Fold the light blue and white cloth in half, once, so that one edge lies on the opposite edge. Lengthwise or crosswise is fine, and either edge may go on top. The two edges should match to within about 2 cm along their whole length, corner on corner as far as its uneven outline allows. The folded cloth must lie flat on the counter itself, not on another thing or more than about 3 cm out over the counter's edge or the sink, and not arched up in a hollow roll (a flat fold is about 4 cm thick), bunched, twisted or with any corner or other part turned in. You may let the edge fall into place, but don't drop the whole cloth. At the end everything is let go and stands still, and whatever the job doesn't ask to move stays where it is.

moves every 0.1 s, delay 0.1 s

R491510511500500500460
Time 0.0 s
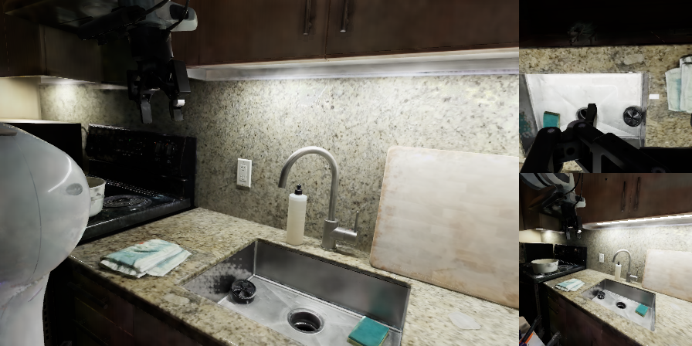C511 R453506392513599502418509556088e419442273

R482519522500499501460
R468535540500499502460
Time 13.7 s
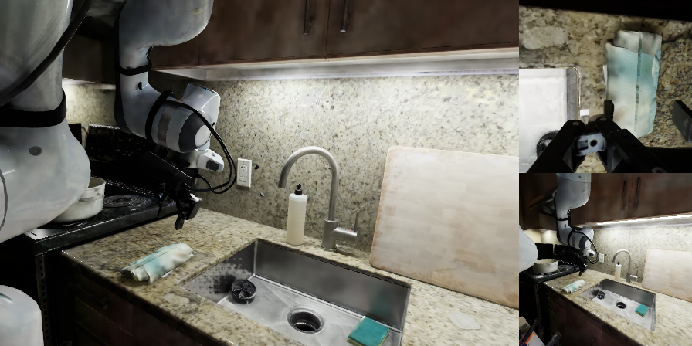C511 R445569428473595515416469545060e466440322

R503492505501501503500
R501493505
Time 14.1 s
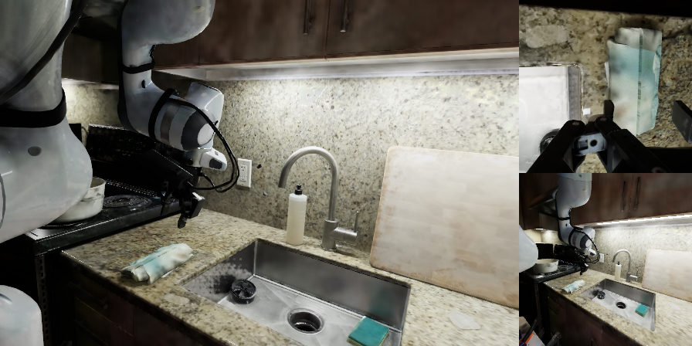C511 R447568429473595516418469547060e466440321

R498498501
hold
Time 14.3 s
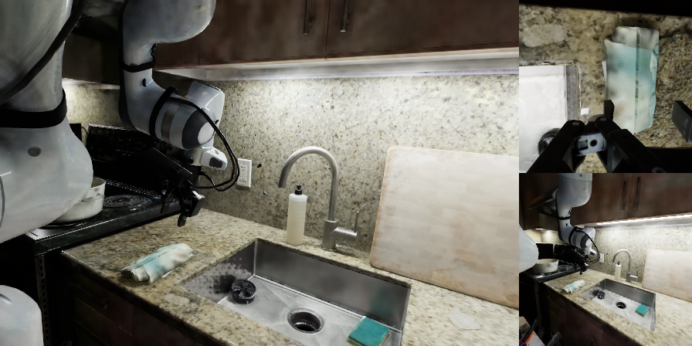C511 R446567429472595516418468547060e467440321

hold
hold
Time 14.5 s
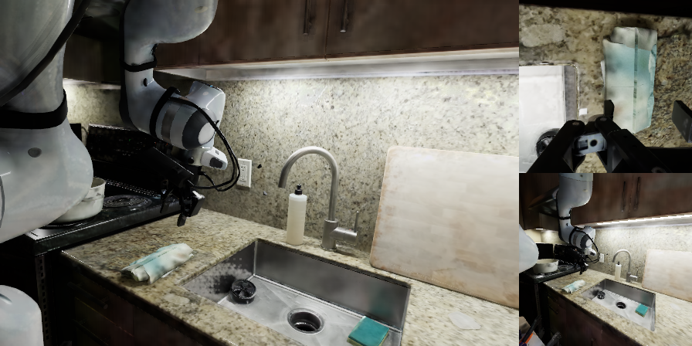C511 R446567429471594516418467547060e467440321

hold
hold
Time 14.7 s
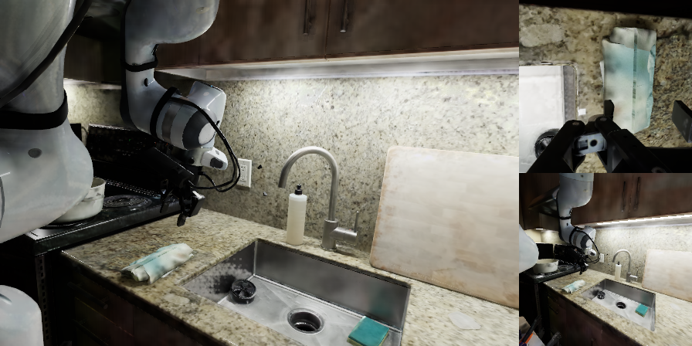C511 R446567429470594516418466546060e468440321

hold
hold
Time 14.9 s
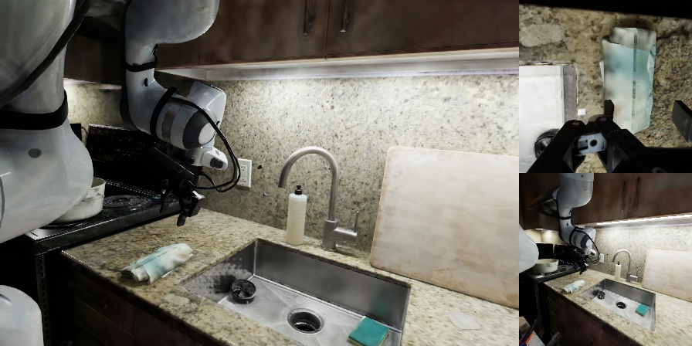C511 R446567429470594516418466546060e468440321

hold
hold
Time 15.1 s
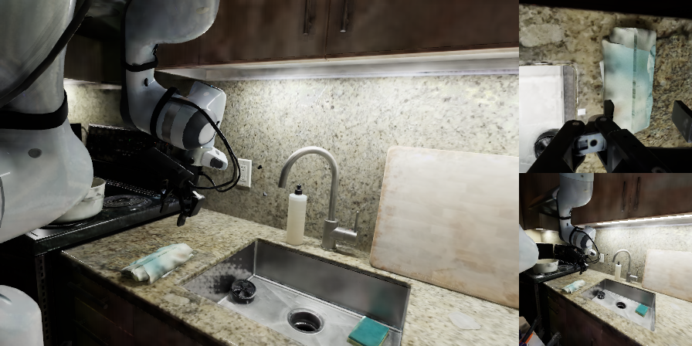C511 R446567429470594516418466546060e468440321

hold
hold
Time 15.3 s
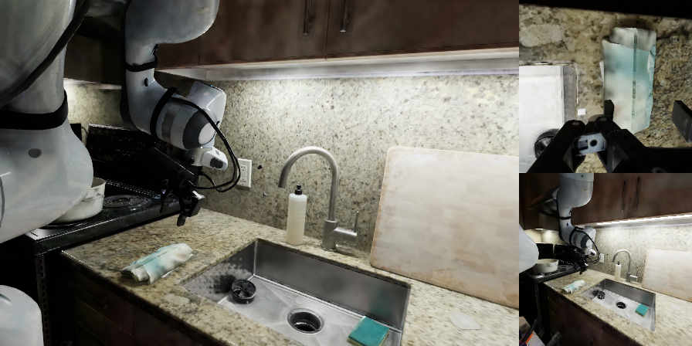C511 R446567429470594516418466546060e468440321

hold
hold
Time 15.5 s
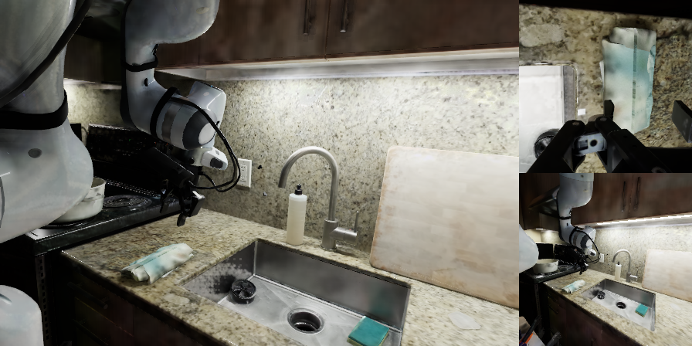C511 R446567429470594516418466546060e468440321

hold
hold
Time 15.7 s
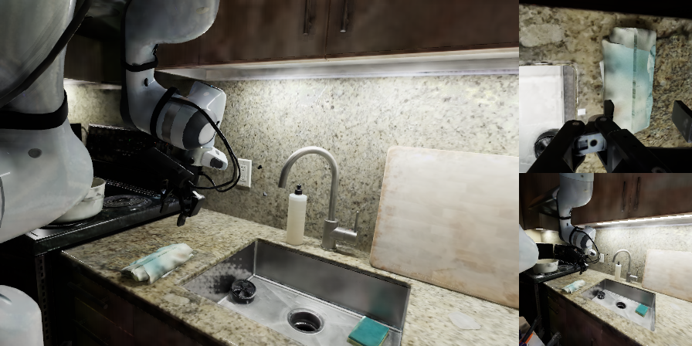C511 R446567429470594516418466546060e468440321

hold
hold
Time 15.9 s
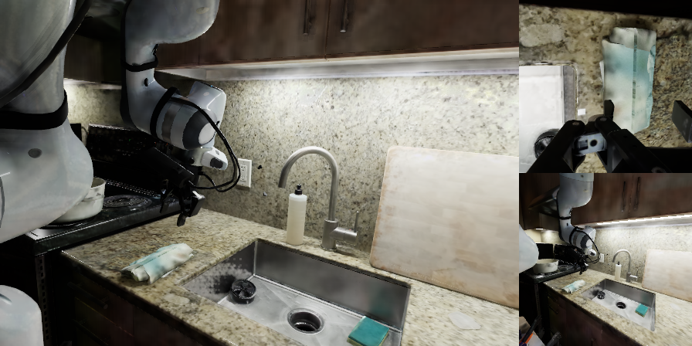C511 R446567429470594516418466546060e468440321

done
